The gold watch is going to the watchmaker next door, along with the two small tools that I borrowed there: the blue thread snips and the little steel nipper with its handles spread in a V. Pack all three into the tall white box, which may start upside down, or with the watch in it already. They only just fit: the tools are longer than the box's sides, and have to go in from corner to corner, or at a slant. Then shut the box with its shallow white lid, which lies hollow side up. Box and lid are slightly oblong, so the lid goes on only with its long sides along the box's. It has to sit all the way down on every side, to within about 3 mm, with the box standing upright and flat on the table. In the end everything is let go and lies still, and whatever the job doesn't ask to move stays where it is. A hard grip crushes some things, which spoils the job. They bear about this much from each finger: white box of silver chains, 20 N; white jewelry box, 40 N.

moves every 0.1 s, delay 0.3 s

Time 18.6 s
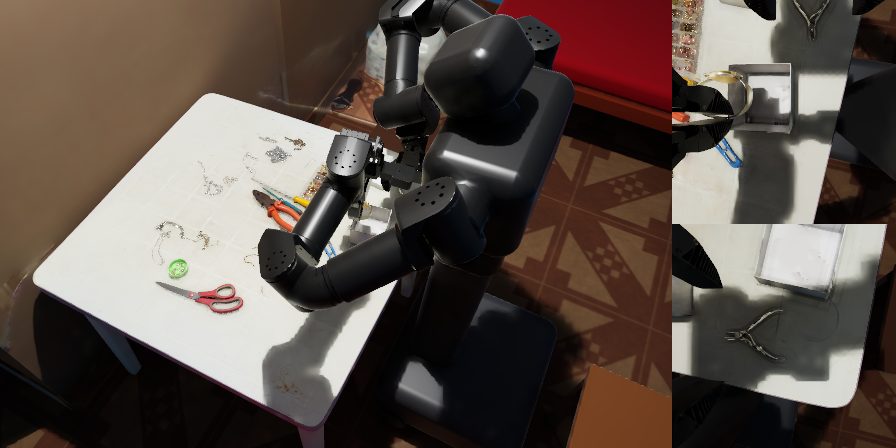C555 R548803480500600499596500471094e551702541 L516789454498600494472493404004e484734378

hold
hold
hold
L500504499
L500509499
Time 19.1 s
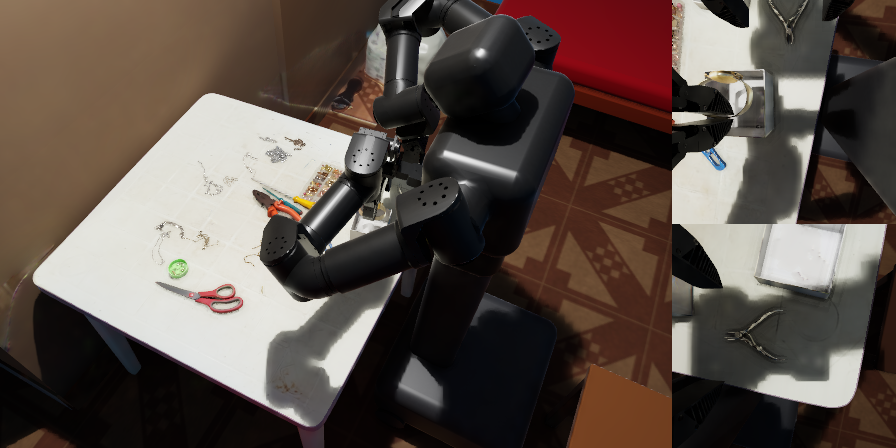C555 R548803480500600499596500471094e551702541 L522788454497600493471492405004e483733383

L500519498e496492500
L500526496499500499497e494490501
L497525497
L499524501
L502521502
L503519501e497494508
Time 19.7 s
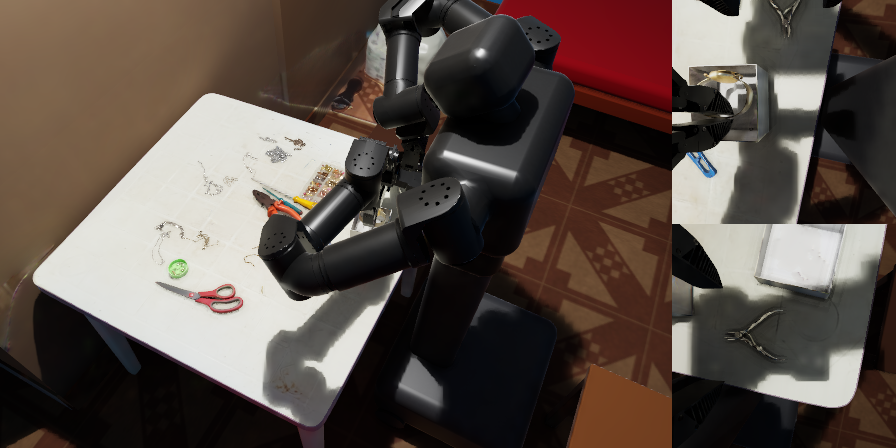C555 R548803480500600499596500471094e551702541 L522795453498600493470493405004e482731383

L502515500e495490509
L497511500
L497508500
L498505500
L499503501
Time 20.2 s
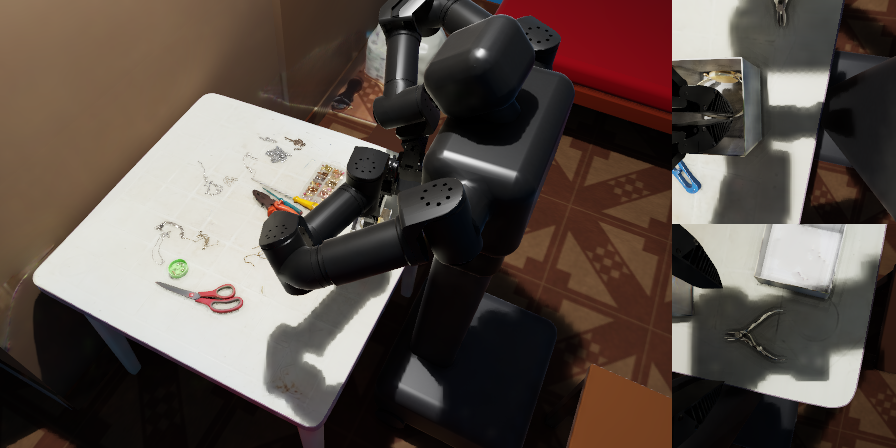C555 R548803480500600499596500471094e551702541 L523805454498600492470492405004e481730386

L499502501
L499502500
L499502500
L499502500
L499502500
L499502500
L499502500
L499502500
L499502500
L499502500
L499502500500500500514
L500502500500500500507
hold
Le496491505
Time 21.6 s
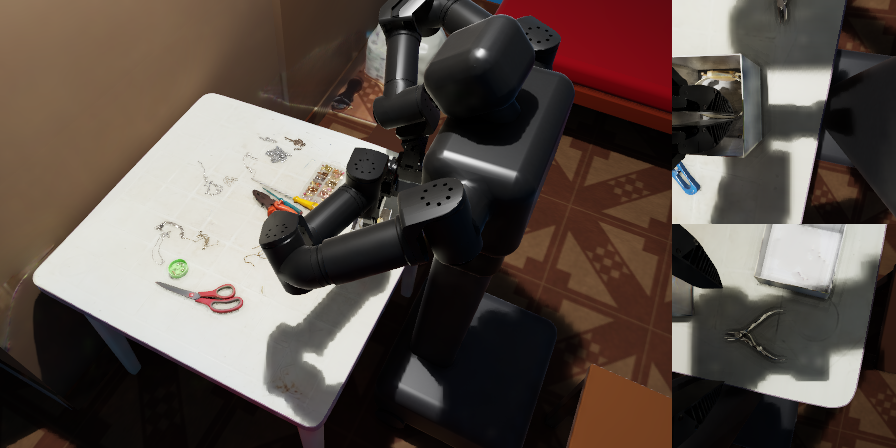C555 R548803480500600499596500471094e551702541 L522806454497600492470492405005e481729386

L501493501e494487506
L499484502
L500470504
L500457505
L485455505501512498500e486461497
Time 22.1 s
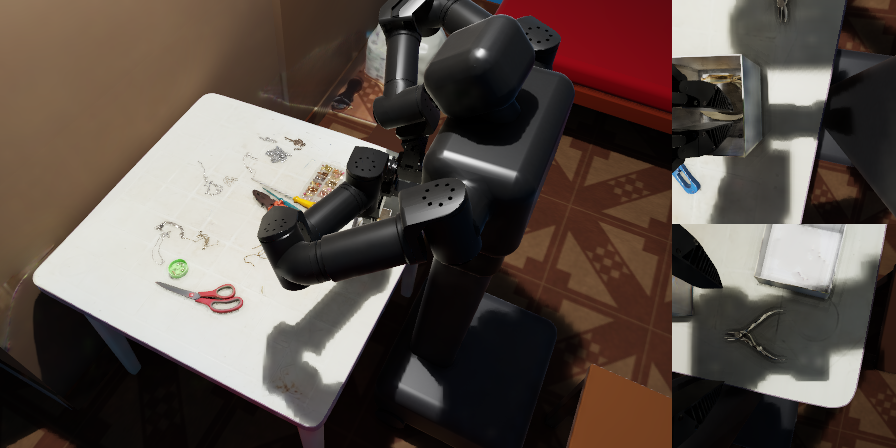C555 R548803480500600499596500471094e551702541 L522805454497600492470491405012e480726387

L471459502501523496500e485451489
L451478501502529497500
L447497499502534495500
L446520495499535494500
L446535495499536494500
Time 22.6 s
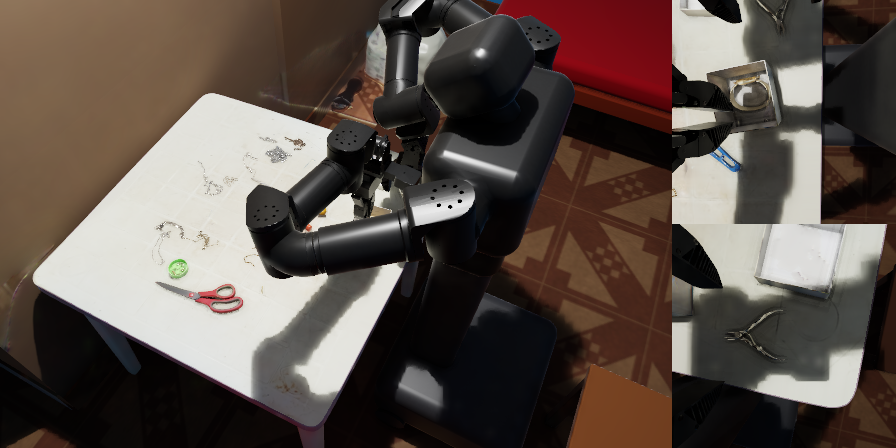C555 R548803480500600499596500471094e551702541 L518788454500600491453492412012e476714386

L458534494499528495500
L471527494498519496500
L488512497498507498500
L499502501
L502499501
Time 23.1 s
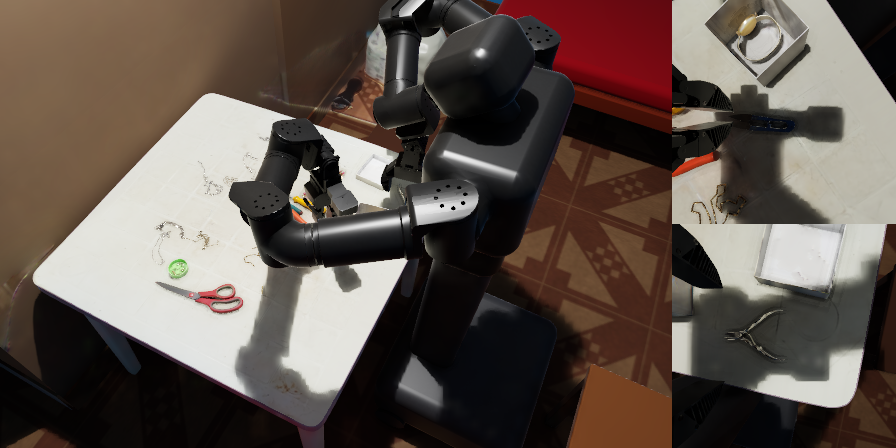C555 R548803480500600499596500471094e551702541 L495796453503600492412499452012e475709389

L502499501
L502499501
L502499501
hold
hold
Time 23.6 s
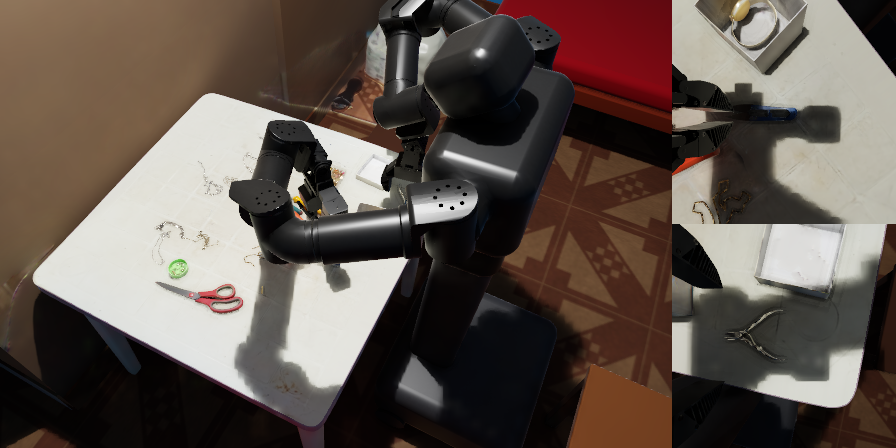C555 R548803480500600499596500471094e551702541 L492799452504599490409499458012e475711391

hold
hold
L501500500500500500522
L500500500500500500522
L503502496500500500517
L505505492501501500507
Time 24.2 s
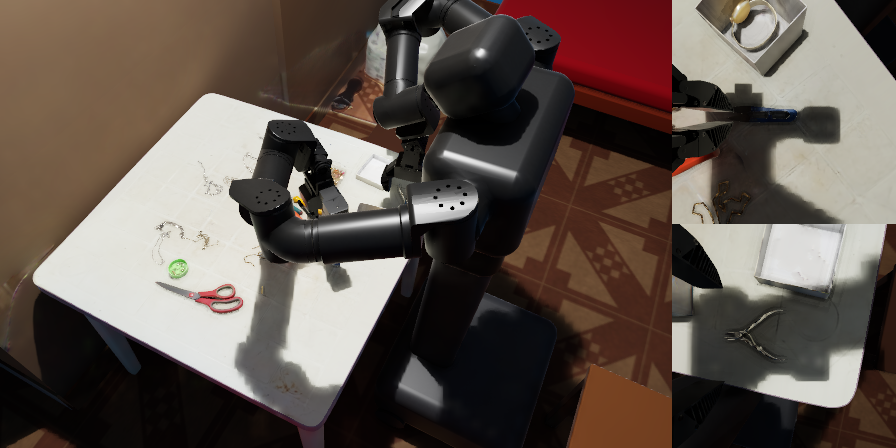C555 R548803480500600499596500471094e551702541 L492799452504599490409500458014e475710391

L509511484
L513514479
L512517482
L509519488500500498500
L506516494
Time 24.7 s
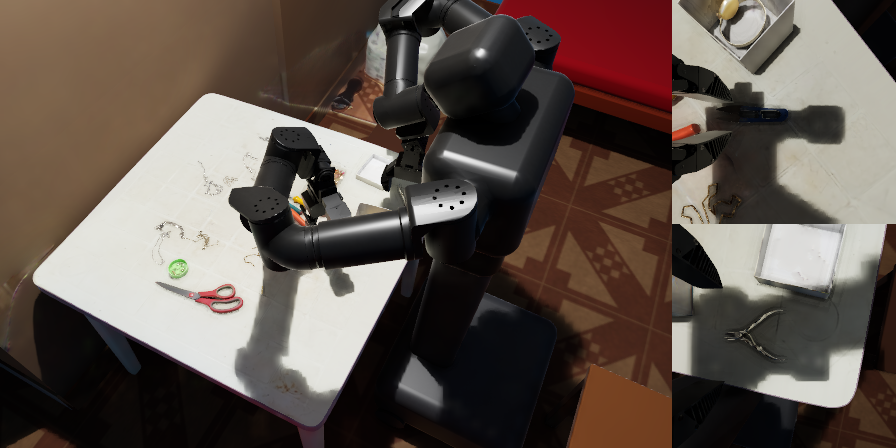C555 R548803480500600499596500471094e551702541 L494802448504600491409500458033e475712388

L503513496
L501507498
L501503499
hold
hold
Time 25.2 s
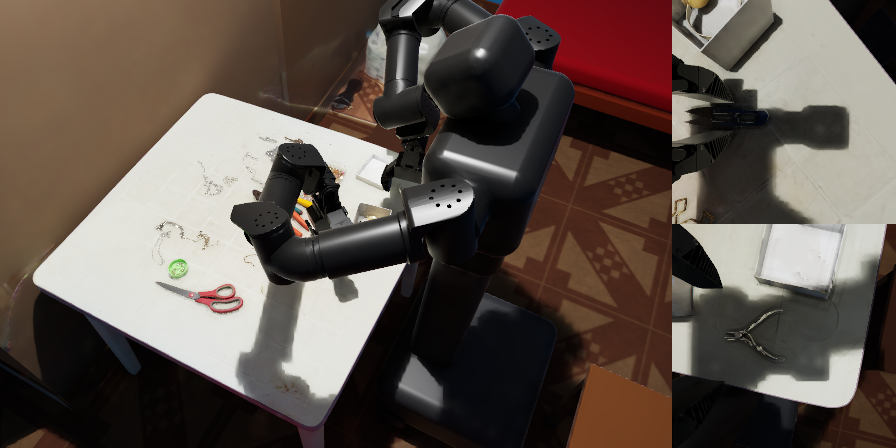C555 R548803480500600499596500471094e551702541 L497809444505600492409501458033e476716384

R501505499500499500492 L501502499500501500492
R501510498500497500492 L501504499500501500492
R503514498500498499484 L501502500500500500484
R503516499500499499484 L500501500500500500484
R502514499500499499484e496504496 L500500500500500500485
R502512499500500499484e495501496 L500501500500500500487
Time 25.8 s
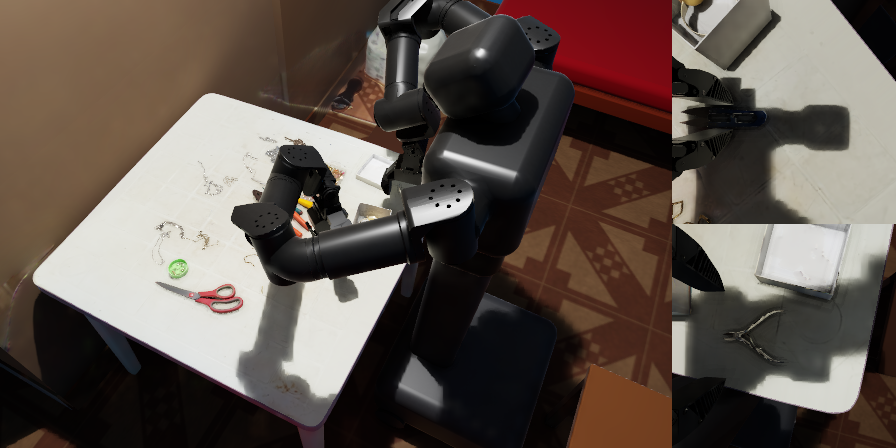C555 R548805479499600499596501473088e550703541 L497810444505600492409501459026e476717384

R500506501501500500484 L501494500500500500489
R501502501500500500484 L501488500500500500493
R500501500500500500484 L506472504501500501493
R501500500500500500484 L511461508503499502493
R500500500500500500484 L525462517507500503490
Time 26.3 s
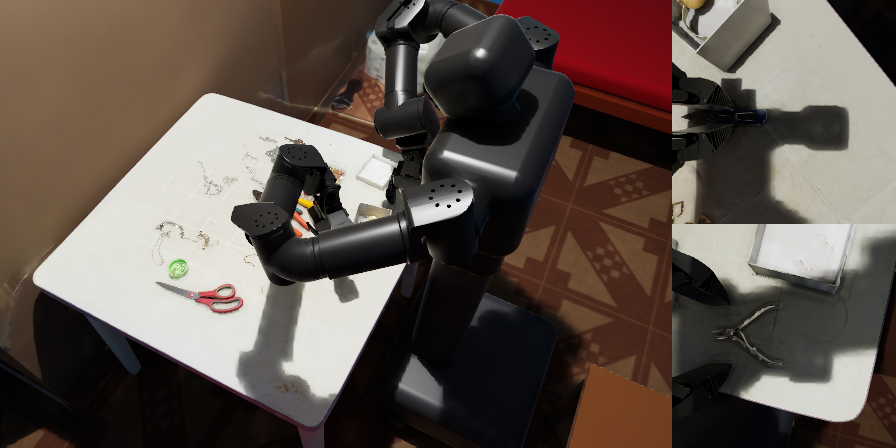C555 R548810479500600500596500474062e549705539 L498809444506599491409502459016e476716384

R500501500500500500484 L536468523509500504490
R501501500500500500484 L546476525510500504490
R501500500500500500489 L548481527510500505490
R499500500500500500494e497496498 L539490519507501503490e504517514
L527496512505501501490e504516511
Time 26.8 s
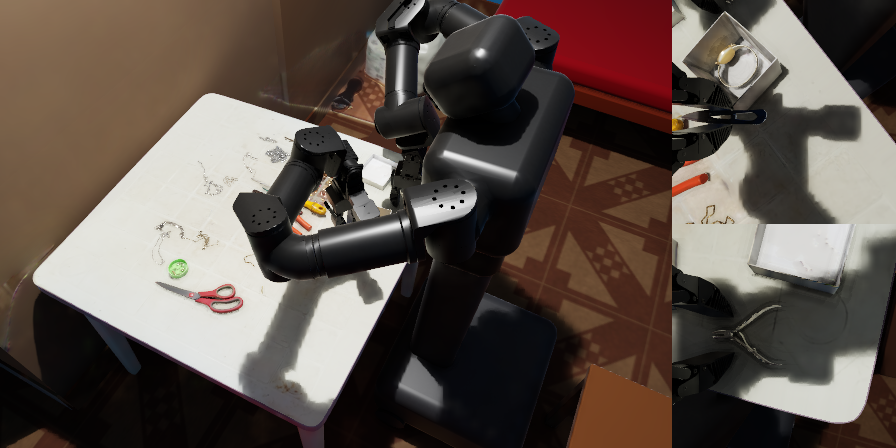C555 R548810479499600500596500474040e550705539 L507794450502600499410501457016e475711382

L513499506
L505499502
hold
hold
L499504501
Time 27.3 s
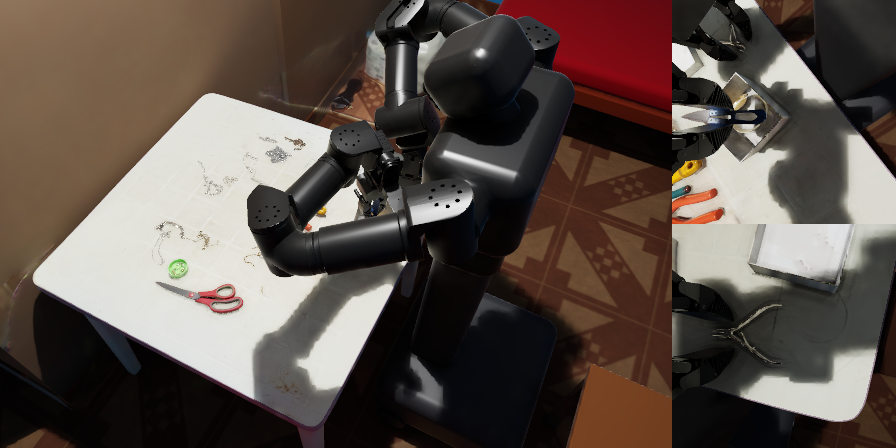C555 R549810479500600499596500474030e549704539 L523789459497599510410501457016e476717388

L499508501
L500515499
L501519498500500501490
L502518495
L504515494
L502516496
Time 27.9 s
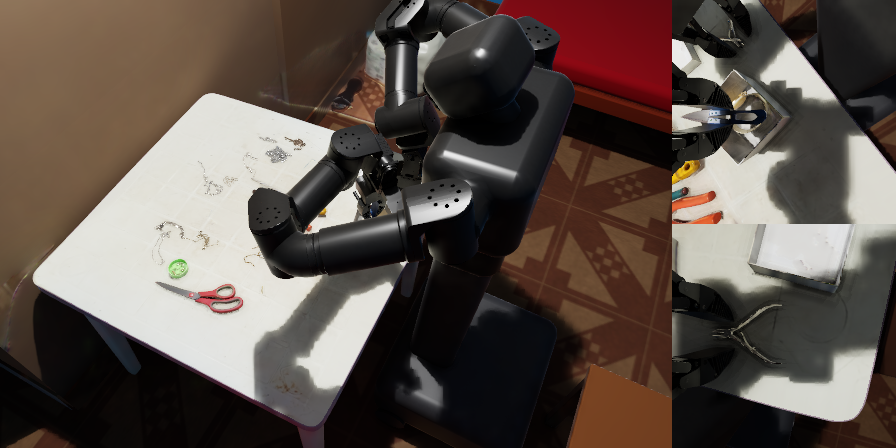C555 R549810479500600499596500474030e549704539 L522793459496599511410501457016e477718388

L501518498
L500517499
L501515499
L501509499
L501503499
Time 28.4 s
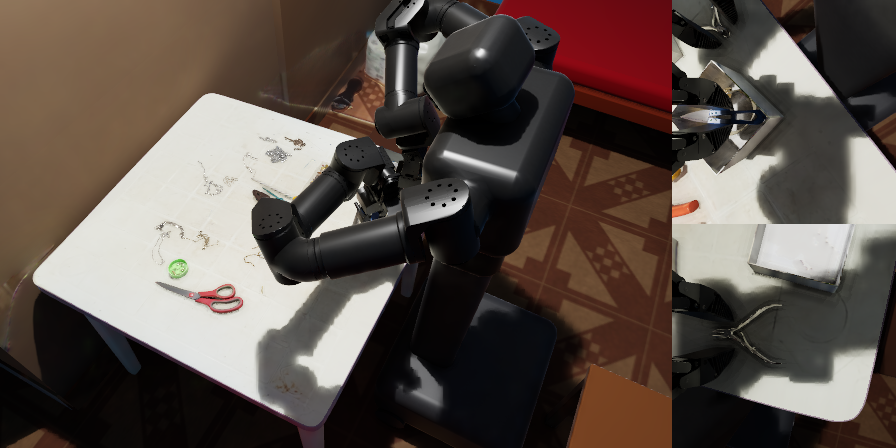C555 R549810479500600499596500474030e549704539 L523800458495599511410500456016e478722387

hold
hold
L500500500499500500514
L500500500499500500511
L499500500500500500509
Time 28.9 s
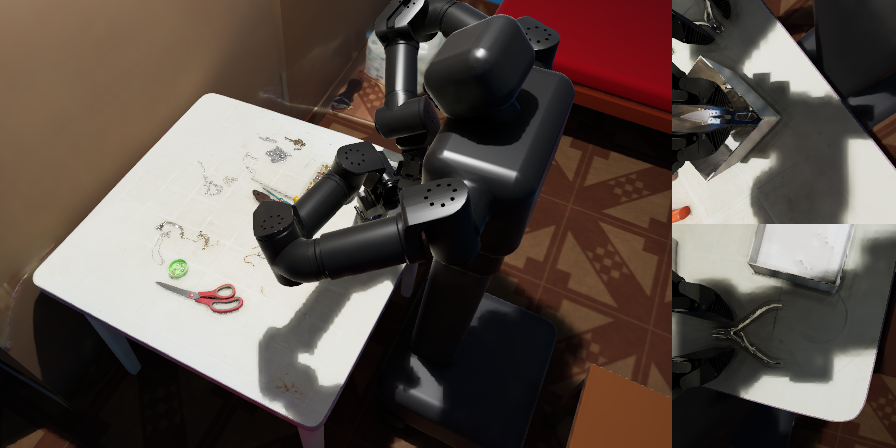C555 R549810479500600499596500474030e549704539 L523804458495599511410500456016e479724387

hold
L499492499
L500484498
L500467497502500498500
L499455495504499496500
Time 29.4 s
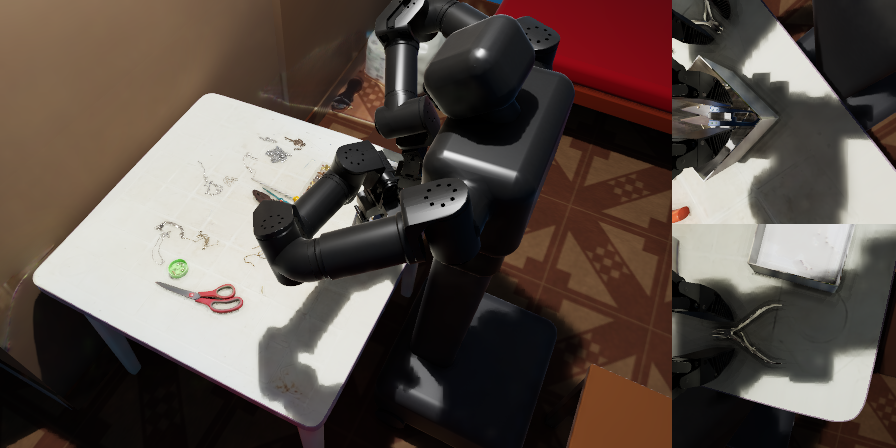C555 R549810479500600499596500474030e549704539 L523804458496599510410500456025e479723386

L489459491514494486500
L483469486522491476500
L476478479524488473500
L477483479525488472500
L477488480522489474500
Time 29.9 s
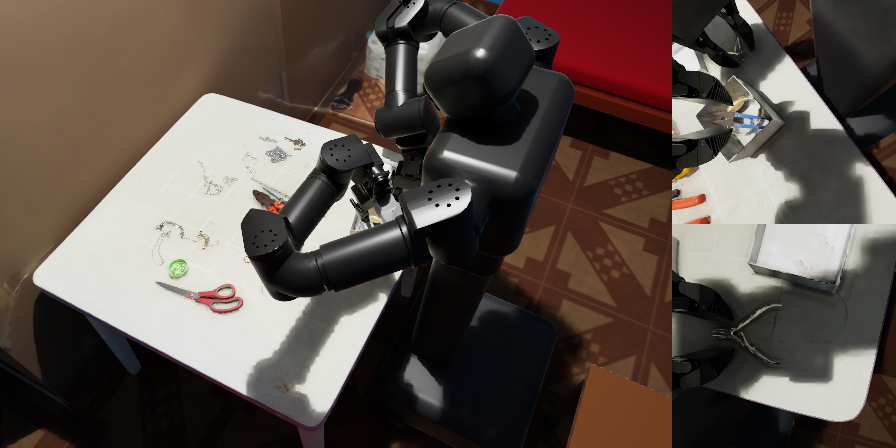C555 R549810479500600499596500474030e549704539 L524788456507598520412515455026e477717375

L484494486513492483500
L483494485514492482500
L484488485521491476500
L482496484513492483500
L484496484513492482500
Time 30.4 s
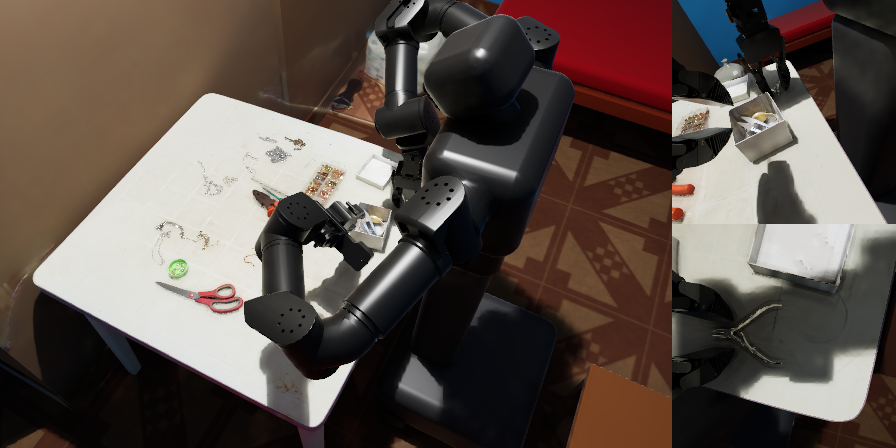C555 R549810479500600499596500474030e549704539 L514779447541567561442571461026e492710336

L483487484522491474500
L476493477522489471500
L483496483516491478500
L488501489509494486500
L495500495505497493500
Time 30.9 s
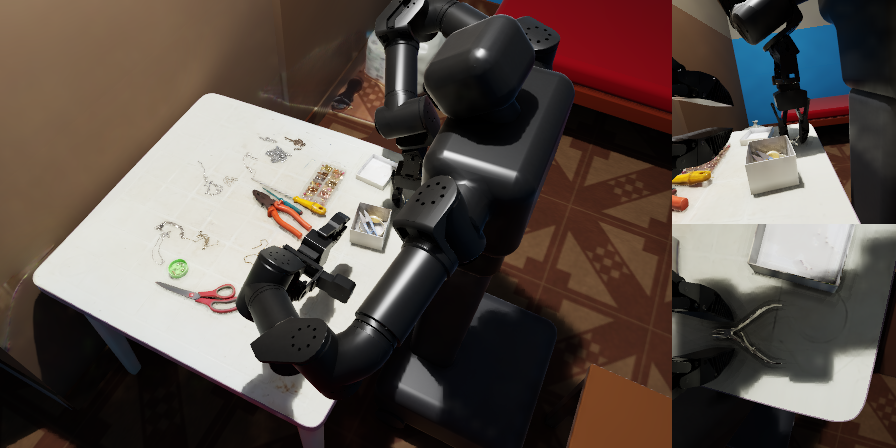C555 R549810479500600499596500474030e549704539 L505771440550519585482598488026e499710329

L499502498e503506500
Le503505499
hold
hold
hold
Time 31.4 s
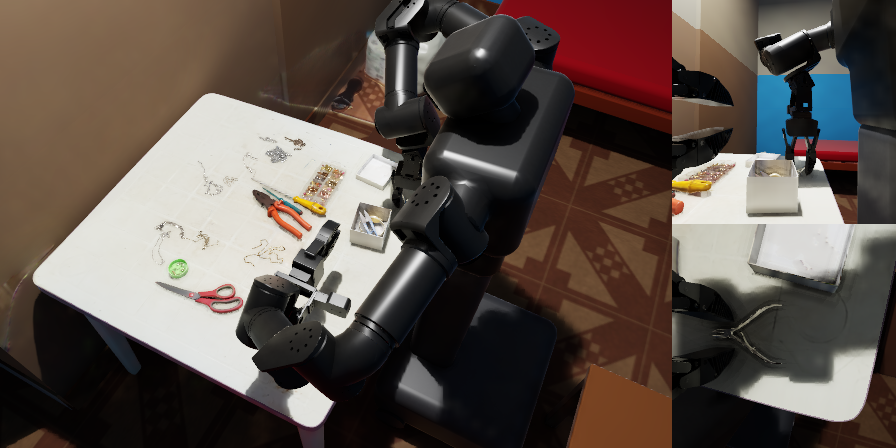C555 R549810479500600499596500474030e549704539 L501770436545499589500600501026e499714330

hold
hold
hold
hold
R499501500500500500494
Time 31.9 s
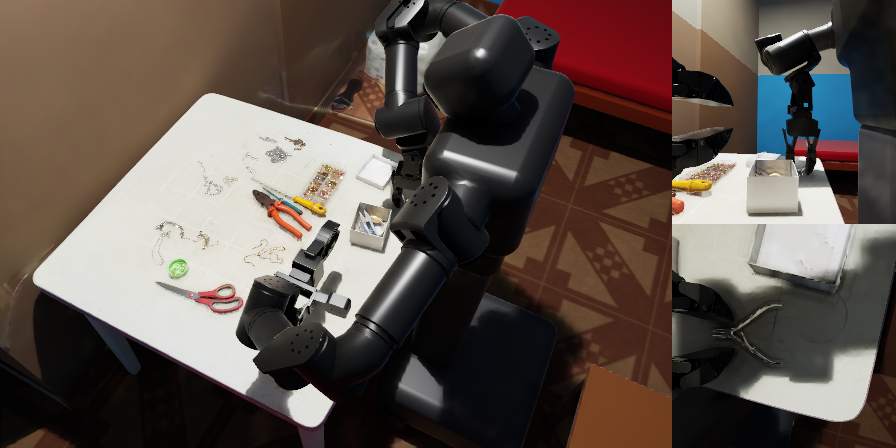C555 R549810479500600499596500474030e549704539 L501770436545499589500600501026e500715330

R499502500500500500494
R500502500500500500487
R500500500500500500487
R500499500500500500487
R501497500500500500489
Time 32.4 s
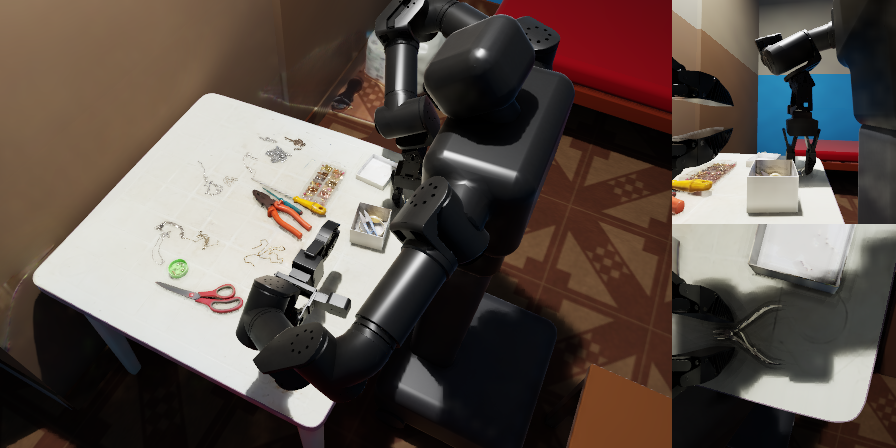C555 R548810479500600499596500474026e549704539 L501770436545499589500600500026e500715330

R501498500500500500491
R500498500500500500492
R498490499500500500495
R497481498499500500493
R484466485496500502495
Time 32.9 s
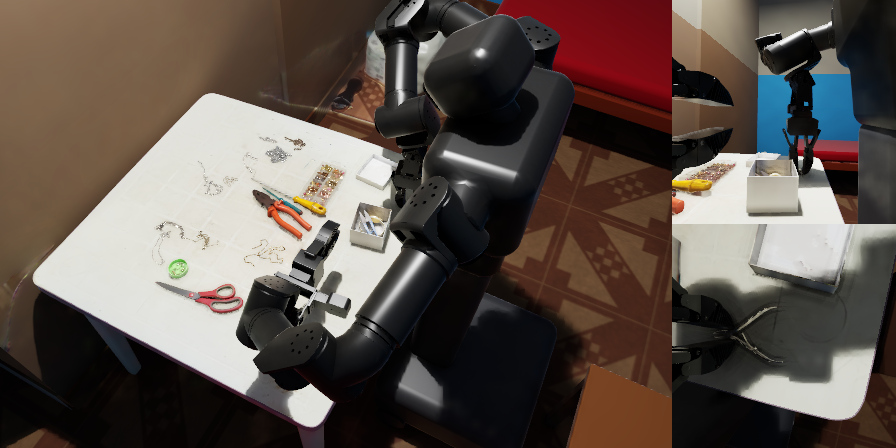C555 R549809479500600500596500474013e549703539 L501770436545499589500600500026e500715330

R474455473493501503495
R462455463491501505504
R460459460490501504500
R456471456489502504500
R453481453488502505500
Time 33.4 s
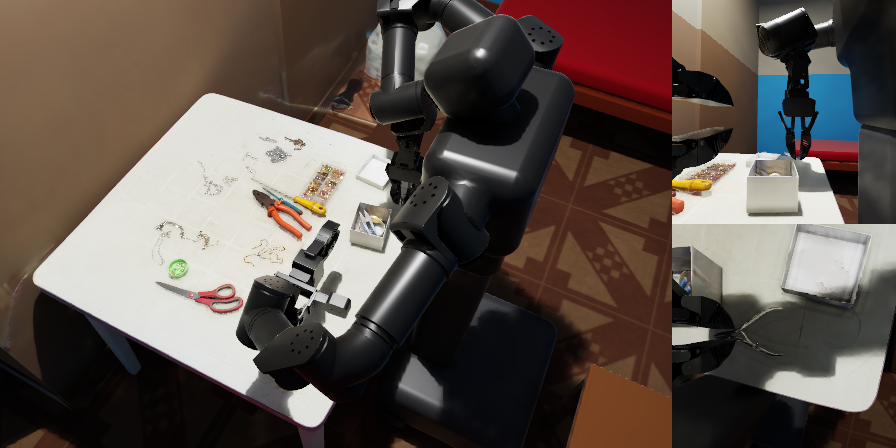C555 R542795472499600493596499472012e547696538 L501770436545499589500600500026e500715330

R465491463491501503500e490513489
R476497474493501502500e493514492
R490500486496501500500
R498499496
hold
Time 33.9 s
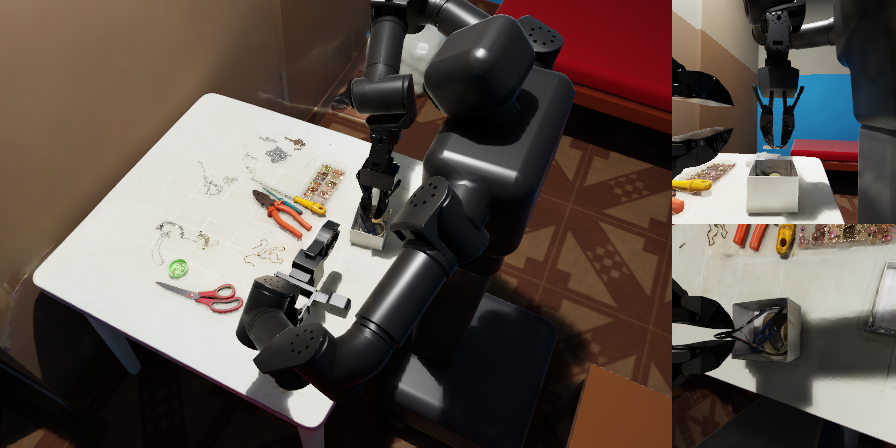C555 R522785451492597475595500470012e542693533 L501770436545499589500600500026e500715330

hold
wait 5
R501504500500499500490
R501507500
R502516500
R501522500500499500490
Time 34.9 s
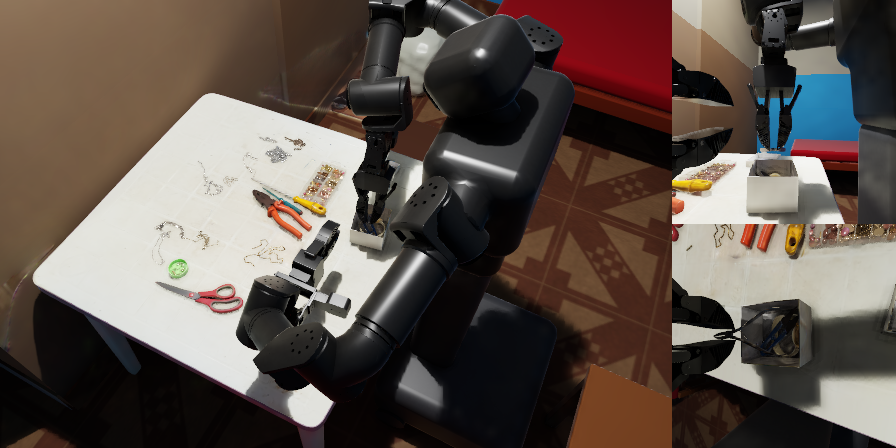C555 R520785449492596473595500469012e542695532 L501770436545499589500600500026e500715330

R503520503
R503516505
R502515505503500499490
R503515503505500498490
R500513500508500498490
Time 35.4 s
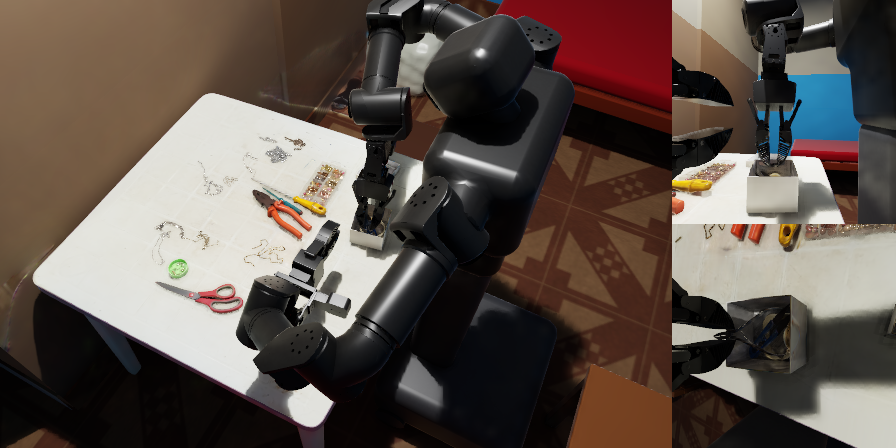C555 R521791450492596473596500471012e542699532 L501770436545499589500600500026e500715330

R499511500510500497490e484509475
R499507500506500498490e491508485
R499504500
R499502501
R499502501
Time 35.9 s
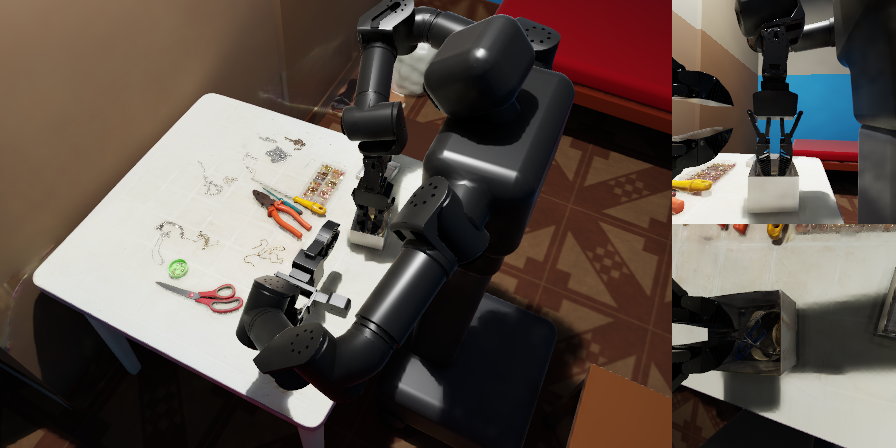C555 R521798451495599484596500472011e537702525 L501770436545499589500600500026e500715330

R500502501
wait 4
R500500500500500500514
R500500500500500500514
R500500500500500500511
R499499500500500500505
R499492501
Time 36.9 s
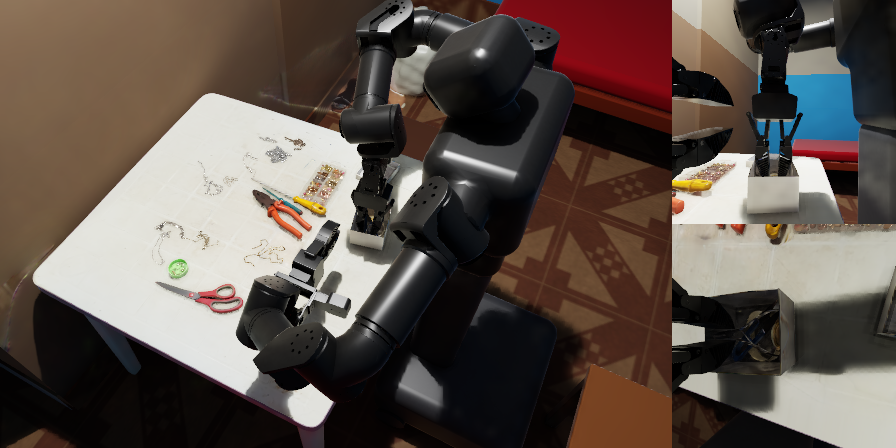C555 R521799451496599485596500471016e537703524 L501770436545499589500600500026e500715330

R500486502
R500473505
R501463507
R500468524502503501500
R501479541503506500500
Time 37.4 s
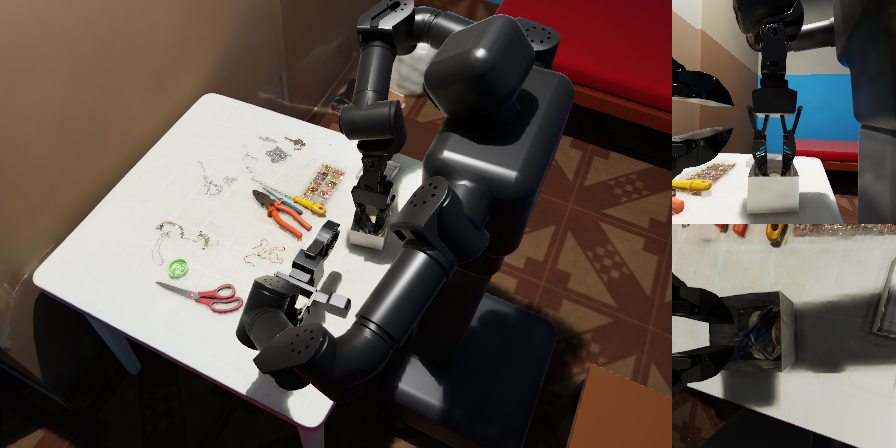C555 R522795451496599485596499471024e537700525 L501770436545499589500600500026e500715330

R503497552504508499500
R504510554505509498500e525494528
R507518555505509497500e525497525
R506520555505508498500
R507521552505508497500
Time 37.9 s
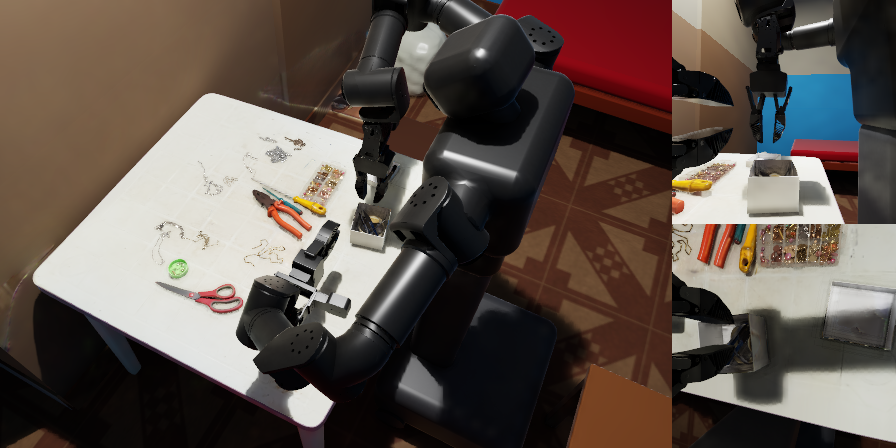C555 R522785466495599489593500464024e544692535 L501770436545499589500600500026e500715330

R508521550504509497500
R505515538503507498500
R505510525502504498500e509494506
R502504511e502492501
R501500505
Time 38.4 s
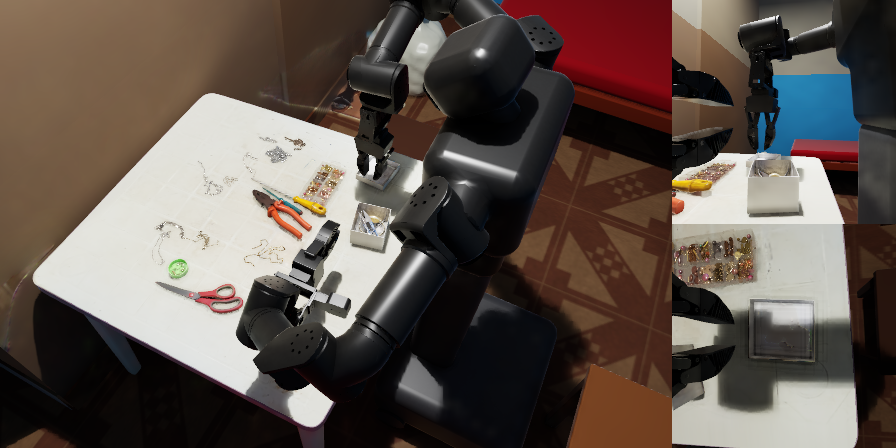C555 R524796496498600499586501449024e558694547 L501770436545499589500600500026e500715330

hold
hold
hold
hold
R500500500500500500540
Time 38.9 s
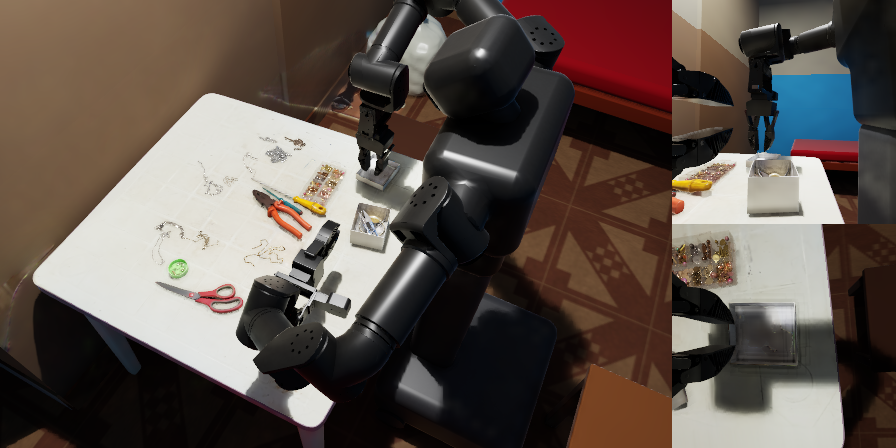C555 R525797500500600500585500447024e560693548 L501770436545499589500600500026e500715330

R500500500500500500540
R500504501501501501540
R501507501501501502540
R503516501502502503532
R504522502504502505521e499511499
R505524501503502504509e498512498
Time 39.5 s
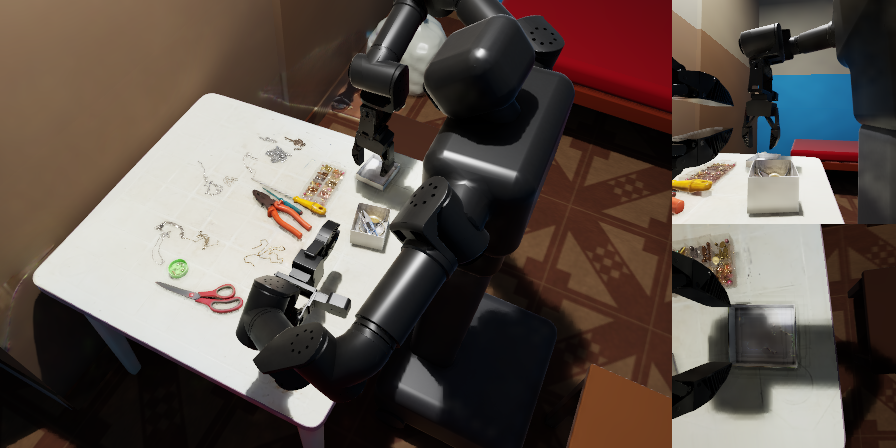C555 R525798501499600501584502446063e560693548 L501770436545499589500600500026e500715330

R504522501502501503500
R502519501
R500517501
R498513502498500497500
R498509502497500494500
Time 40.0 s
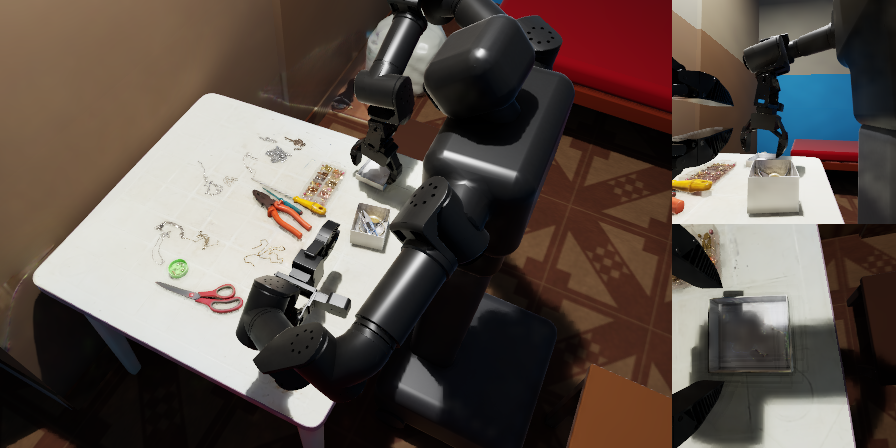C555 R526808502491599506582511444095e560699548 L501770436545499589500600500026e500715330

R498506501497500494500
R500505499496500494500
R501503500498500497500
hold
hold
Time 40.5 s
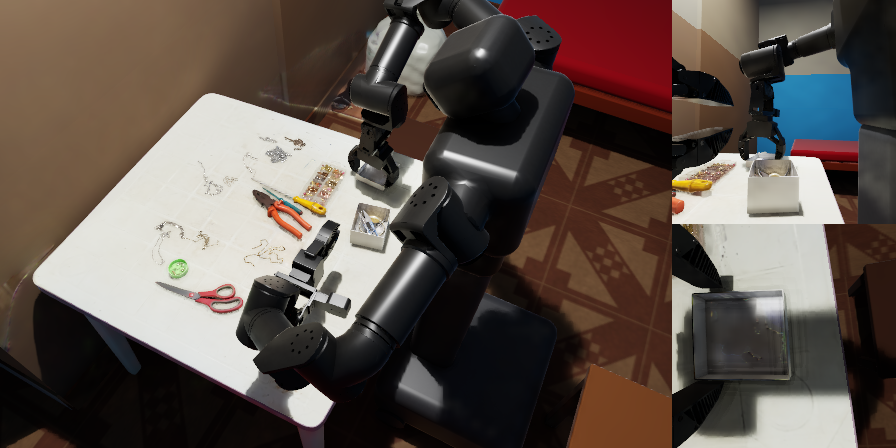C555 R526813502498600501583502444095e558700547 L501770436545499589500600500026e500715330

hold
hold
R500500499500500500495
R500500499500500500495
R500500500500500500495
R500500500500500500491
